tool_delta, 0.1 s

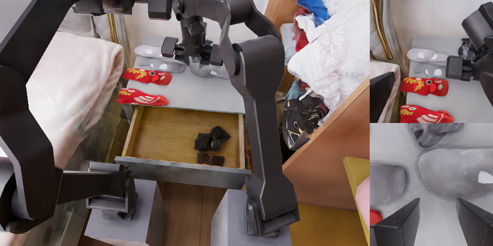R 32 506 559, 8 97 24, 97 -2 -26, 35. L -111 267 472, 9 66 75, 99 0 -11, 86. Camera 879, 0 84 55, 100 0 0

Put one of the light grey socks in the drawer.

R519486504500504500499 L500500500500500500501
